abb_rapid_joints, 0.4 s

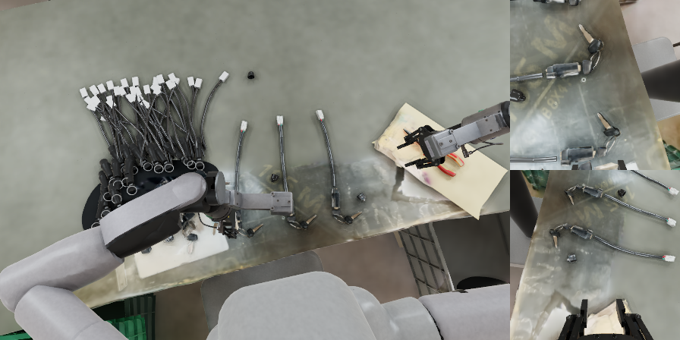R joints 54 99 -60 -97 37 -14 80, 316 -367 148, 8 55 -83, 98 10 17, 35. L joints -70 40 81 -120 -1 63 -79, 283 47 58, -7 -16 -98, -96 26 2, 50. Camera 119 39 997, 28 -7 -96, -25 -97 0
T_ROB_R: MoveAbsJ [53.6,98.8,-59.9,-97.3,36.8,-14.3,79.6], vmax, fine, tool0;
T_ROB_R: g_MoveTo 35.0;
T_ROB_L: MoveAbsJ [-70.1,40.3,81.3,-120.5,-0.9,62.5,-79.3], vmax, fine, tool0;
T_ROB_L: g_MoveTo 49.7;

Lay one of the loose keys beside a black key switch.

T_ROB_R: g_MoveTo 35.2;
T_ROB_L: MoveAbsJ [-78.3,27.3,90.3,-110.6,-4.0,60.7,-76.1], vmax, fine, tool0;
T_ROB_L: g_MoveTo 7.0;
